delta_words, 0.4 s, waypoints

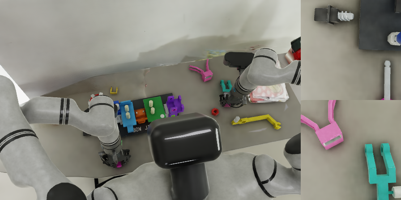R 291 853 446, 1 98 18, 100 0 -5, 24. L -106 855 223, 2 100 -8, 97 0 25, 27. Camera 870, 0 88 48, 100 0 0

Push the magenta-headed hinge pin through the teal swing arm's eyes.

R close 24 L down 1 away 1 tipaway 0 close 27
